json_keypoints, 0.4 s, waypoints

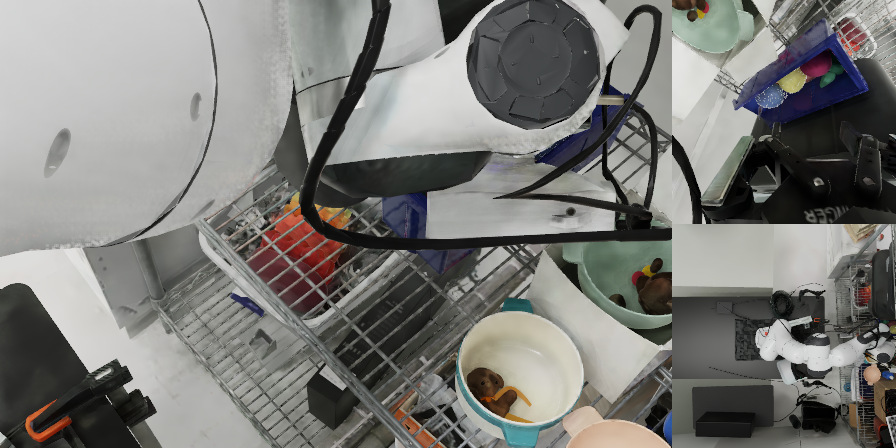R 741 65 258, 45 40 -80, -76 64 -11, 73. Camera 320 -265 849, 33 45 -83, 81 -59 0
{"arm": {"points": [686.7, 17.6, 353.9, 776.2, 35.7, 263.3, 705.6, 94.9, 252.8]}}

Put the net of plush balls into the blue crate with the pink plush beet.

{"arm": {"points": [677.6, 18.0, 356.2, 766.4, 38.8, 265.7, 694.7, 95.7, 255.3]}}
